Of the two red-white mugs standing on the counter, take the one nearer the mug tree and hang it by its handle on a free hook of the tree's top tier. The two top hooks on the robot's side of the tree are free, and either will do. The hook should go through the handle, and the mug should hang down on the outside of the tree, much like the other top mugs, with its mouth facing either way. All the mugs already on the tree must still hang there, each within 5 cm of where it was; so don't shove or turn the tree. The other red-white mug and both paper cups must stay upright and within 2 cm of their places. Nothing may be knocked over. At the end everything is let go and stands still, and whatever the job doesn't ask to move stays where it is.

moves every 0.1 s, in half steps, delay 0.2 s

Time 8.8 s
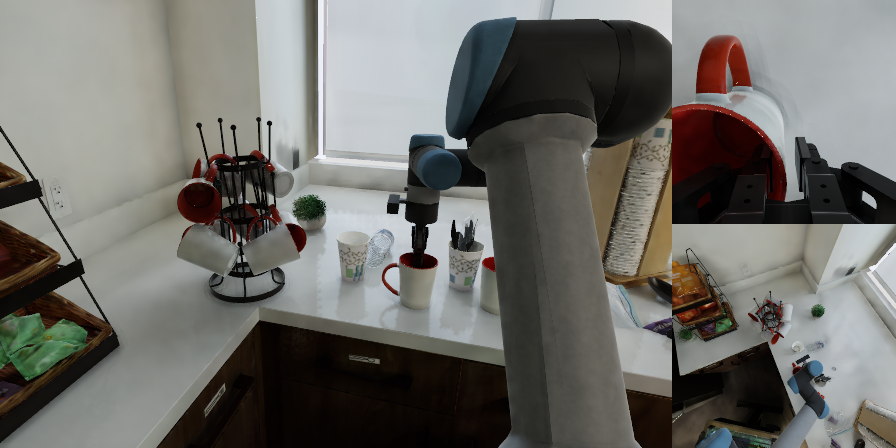C521 R550616469499600494519506598010

R501500502500500500495
R501500502500500500495
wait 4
R502484499
R502468499
R502434499
R500402500
R500364500
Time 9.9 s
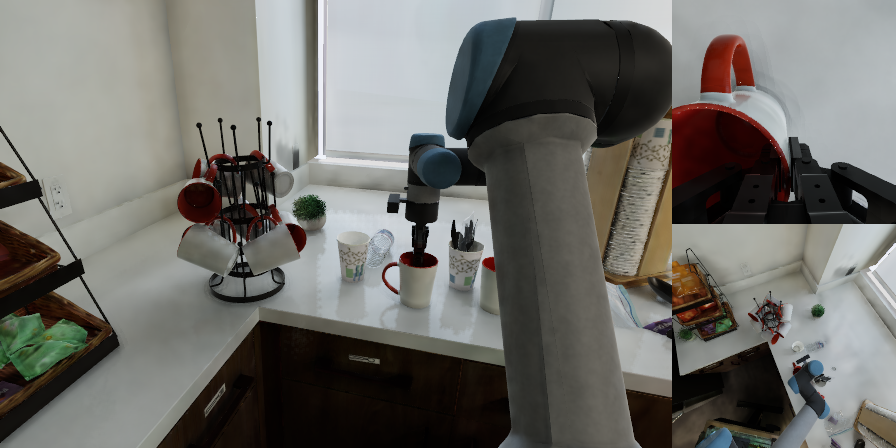C521 R550614469499600493519507598005

R500334500
R493312501515502496495
R486300498526504494495
R469296500548508489495
R452296498567512484495
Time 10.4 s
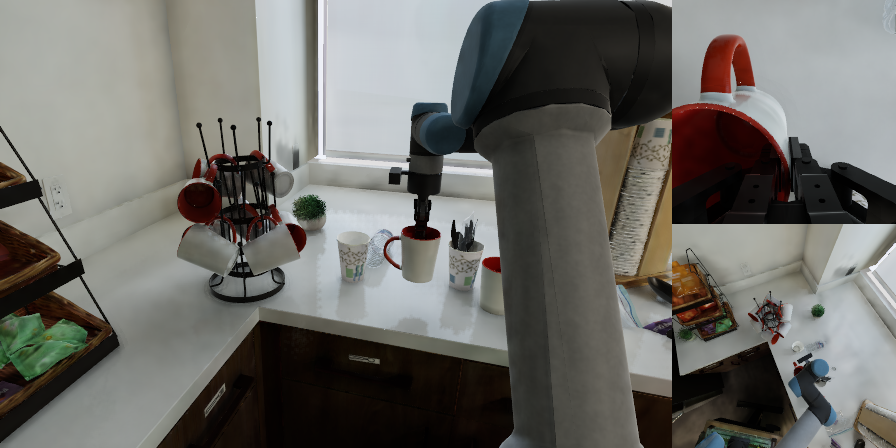C521 R550593470500600495519505598005

R429302495583516482495
R410310490595516480495
R389322487601518482495
R372332485606516484495
R358340481607516486495
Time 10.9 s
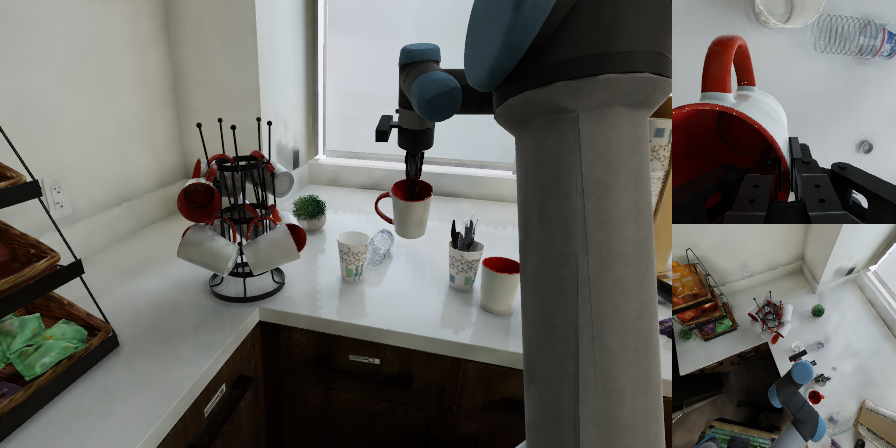C521 R541565470509594532524466591005

R352346478608514487495
R346350475608514490495
R345352473609512492495
R341356472607510493495
R339362473609508495495
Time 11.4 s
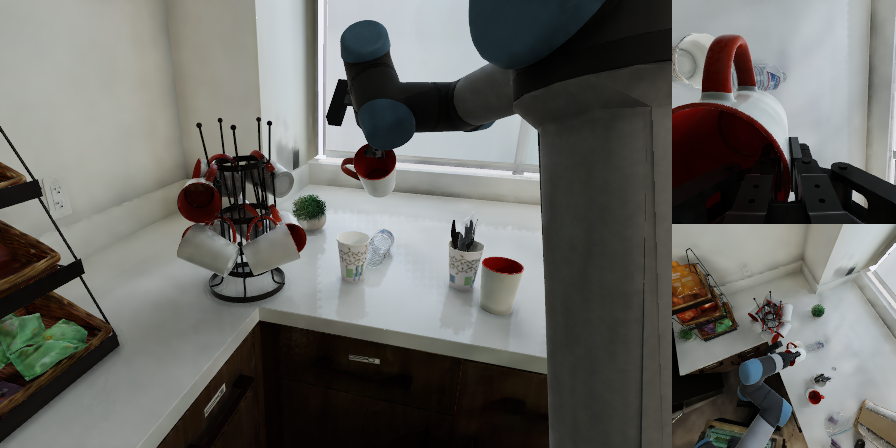C521 R522544469519566572525425562005

R341378474597506496495
R343390478586504498495
R355414483563504498495
R369434490543502499495
R395458494526502500495
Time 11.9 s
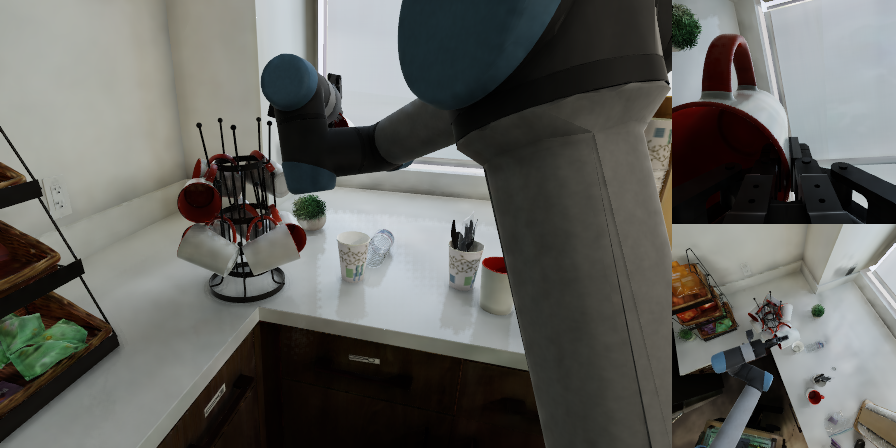C521 R496523467524517596523403511005

R416474498513500500495
R443486500506500501495
R465492498
R480496498
R489498496
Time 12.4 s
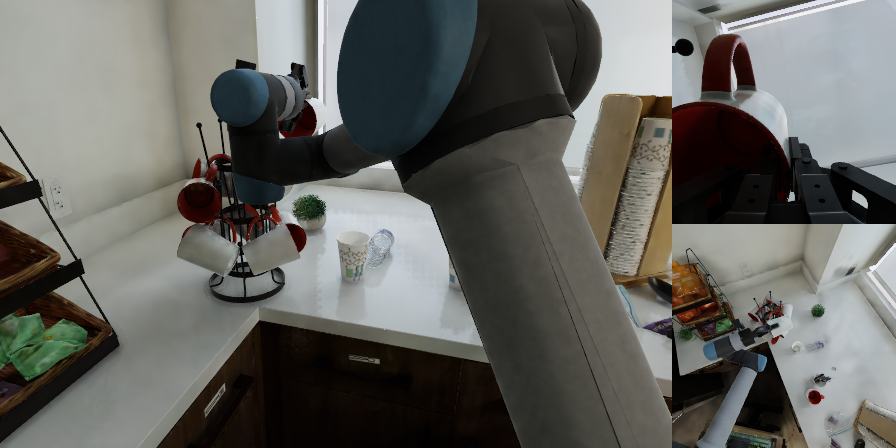C521 R483518467524507597523403501005

R492498496
R495498497
R495498497
R497498497
hold
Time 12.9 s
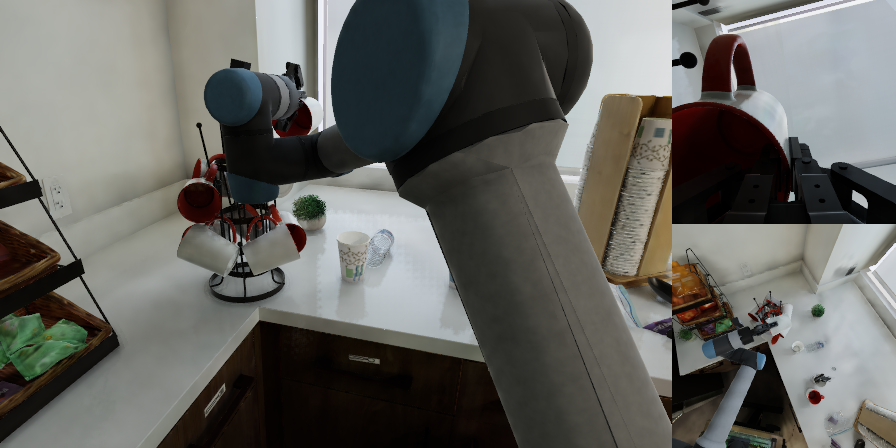C521 R482518467524507597523403501005

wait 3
R497512503
R492524506503500503495
R491542508502500506495
R489554509503498510495
R491564508504498515495
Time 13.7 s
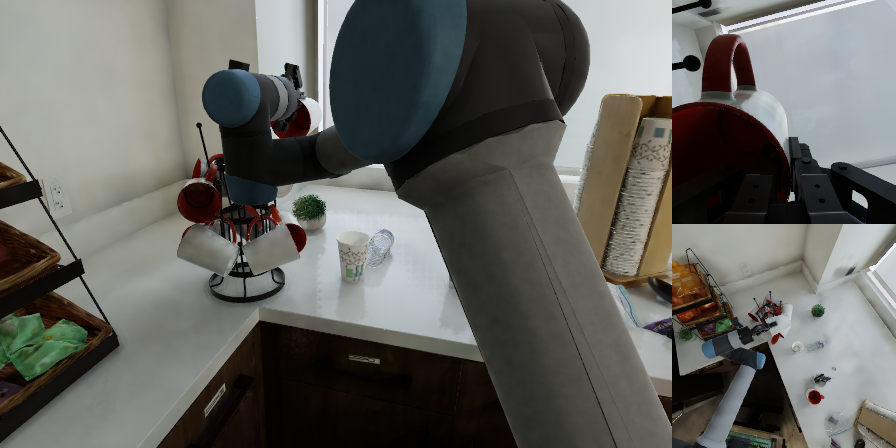C521 R481519467524506597524403500005

R494570505505498516495
R495578504502500522495
R500582503501500527495
R500584503498500532495
R501586502496500537495
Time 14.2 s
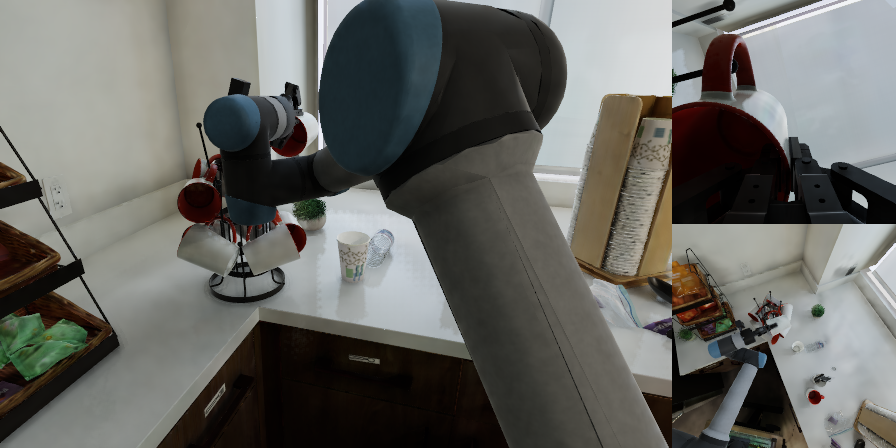C521 R480528468523506597531405498005

R501584502495502538495
R503582500493502539495
R503578500493504539495
R503576500493504539495
R503572500495504538495
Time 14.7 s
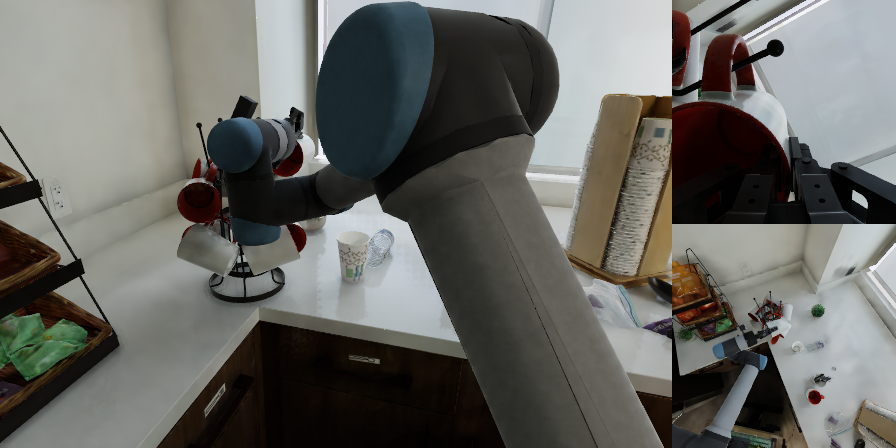C521 R480540467522512597550413500005

R503568500497504538495
R503564500499504534495
R503560500501504533495
R503554500503504529495
R503548500503504526495
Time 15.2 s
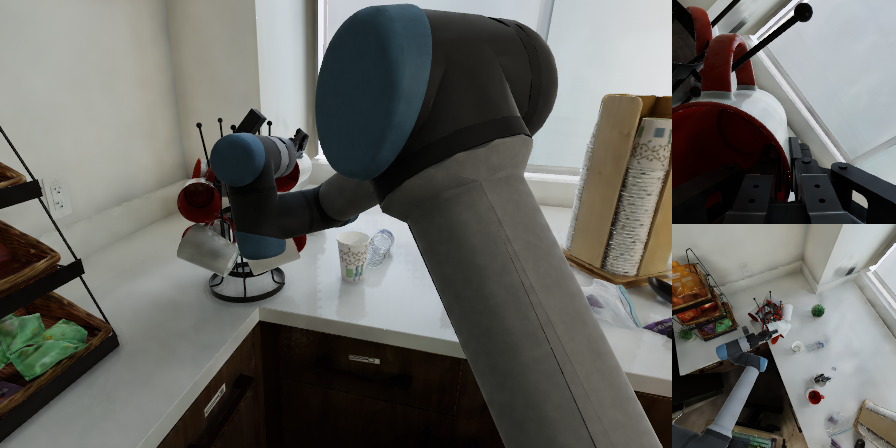C521 R479550467521518596566425500005

R503542500502504522495
R501536502502504519495
R501528502500502513495
R501520502501502507495
R501514502
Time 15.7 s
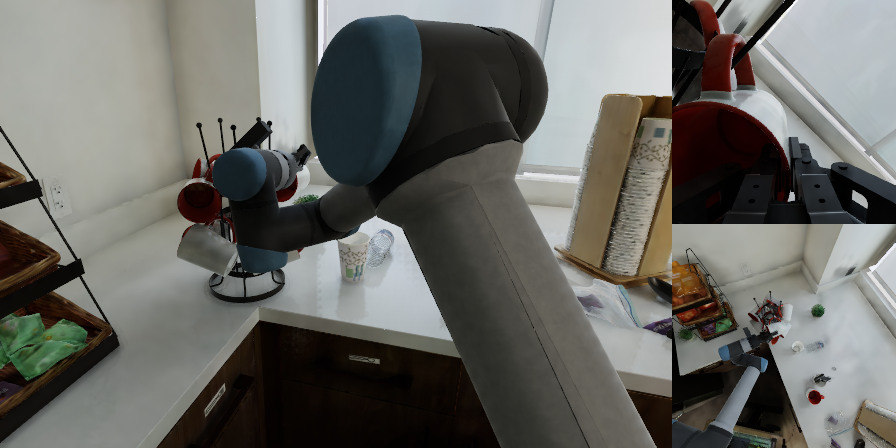C521 R479555467520519596574433498005

R503510500
R503506500
R503506500
R503504500
R503504500
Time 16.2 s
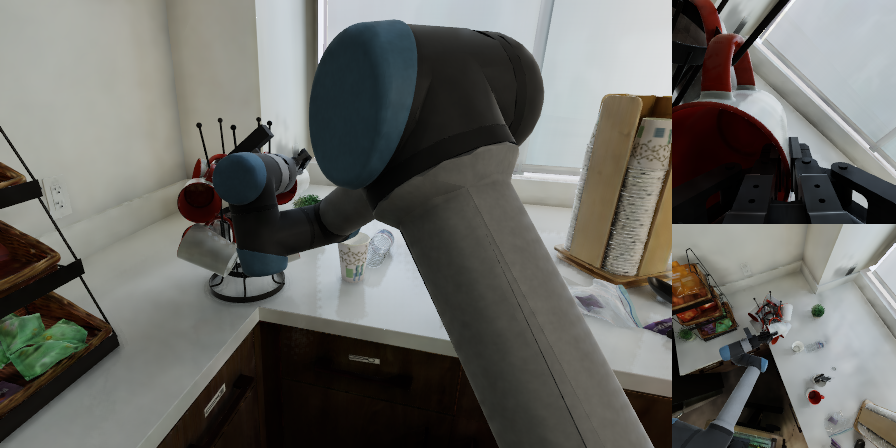C521 R479557467520519596576435497005

hold
hold
hold
R501500502500500500539
R501500502500500500539
R501500502500500500539
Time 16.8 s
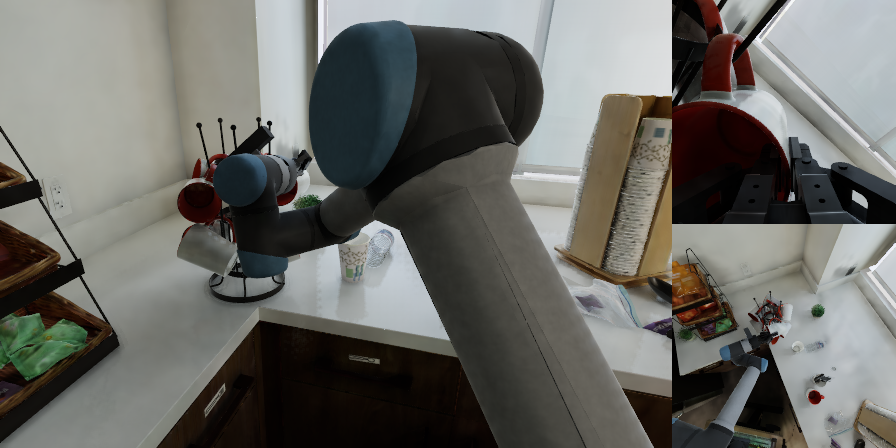C521 R479557467520519596576435497005

R498498501500500500539
R498498501500500500526
R498498501500500500513
hold
hold
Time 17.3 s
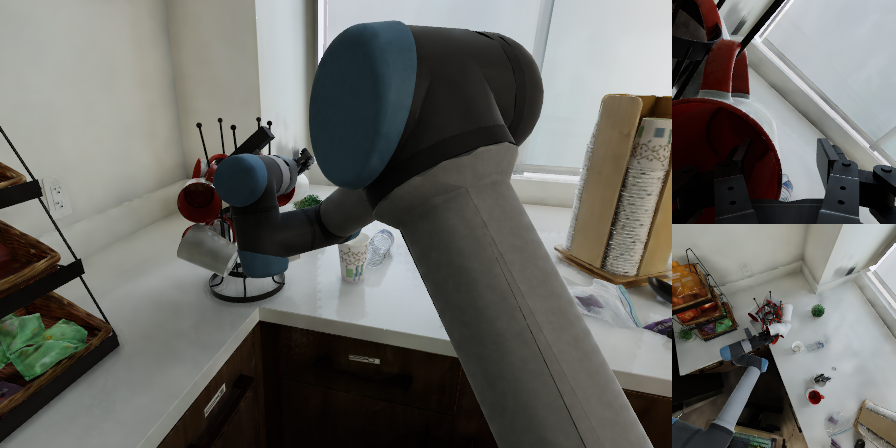C521 R479557467521519596576435497044

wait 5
R496498483
R494496467
R487488433
R481478403
R503464382
R528454369
R551450379
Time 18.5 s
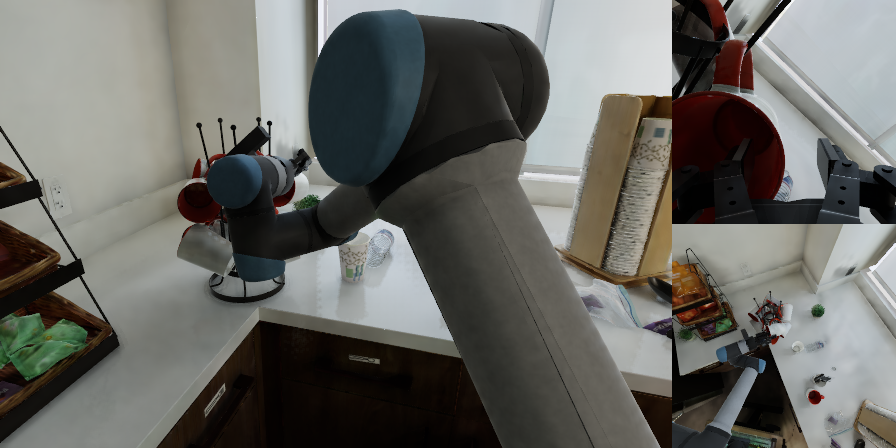C521 R478556461521519596575434497045

R570450392
R566456416
R558464435
R540474457
R527482473
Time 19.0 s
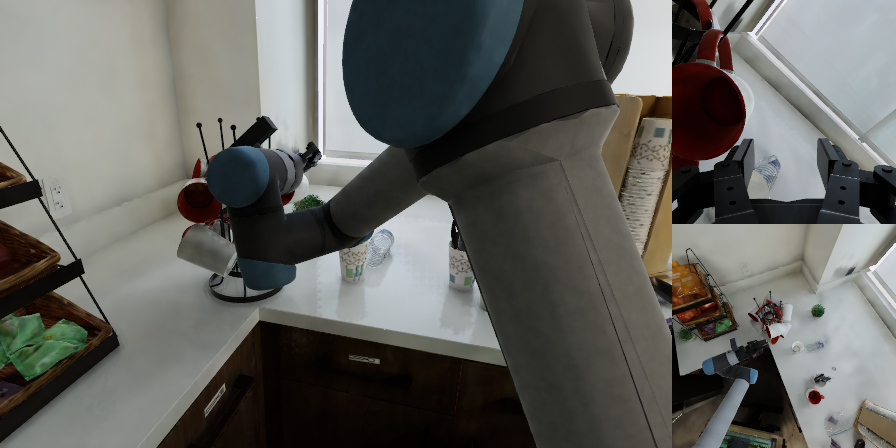C521 R486550444521519596576435497045

R516488485
R508492491
R505494493
R505494496
R503496497
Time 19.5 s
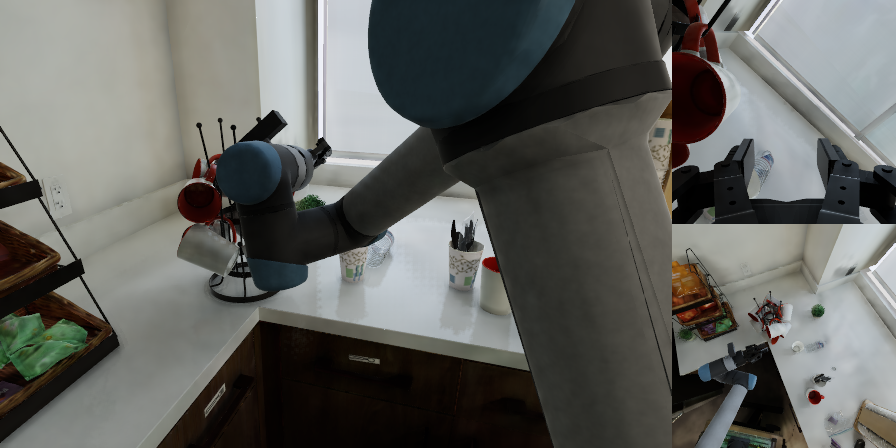C521 R489548441521519596576435497045

R502496499
hold
hold
hold
hold
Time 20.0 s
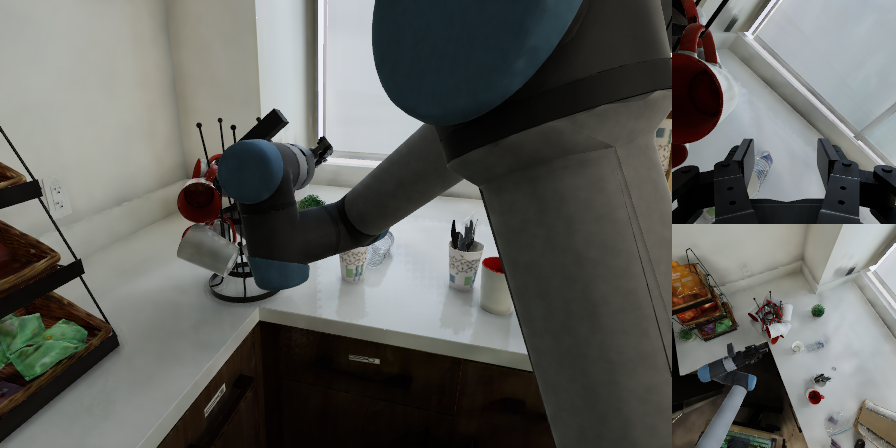C521 R489547440521519596576435497045

hold
hold
hold
hold
hold
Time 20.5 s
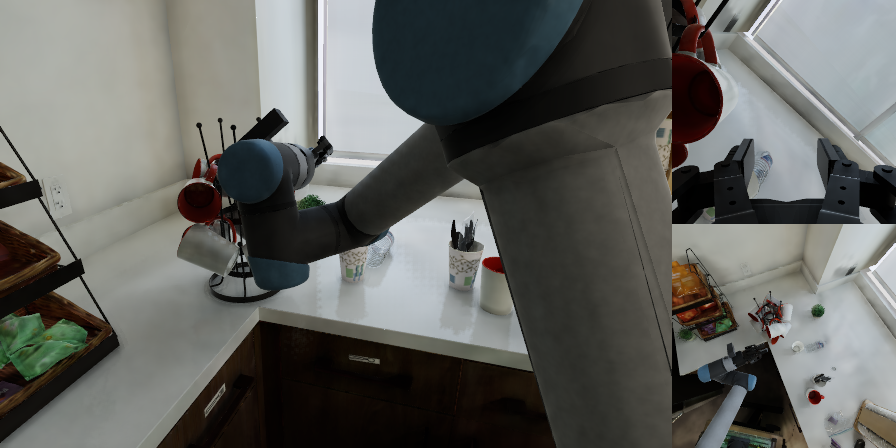C521 R489547440521519596576435497045

hold
hold
hold
hold
hold
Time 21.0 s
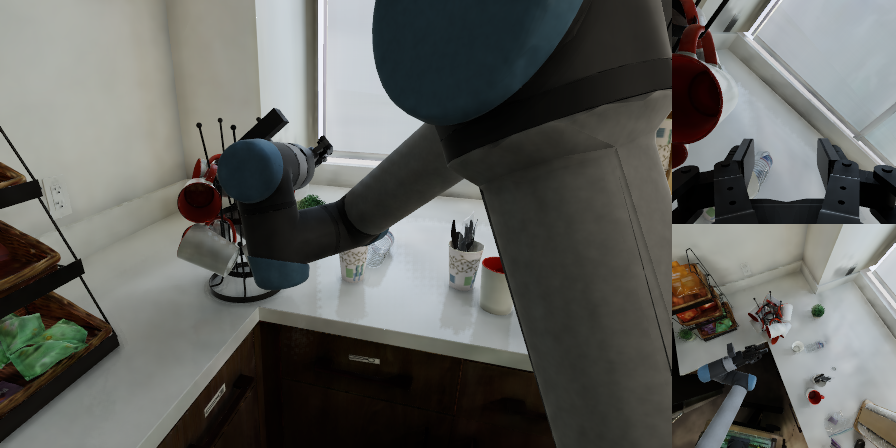C521 R489547440520519596576435497045

done
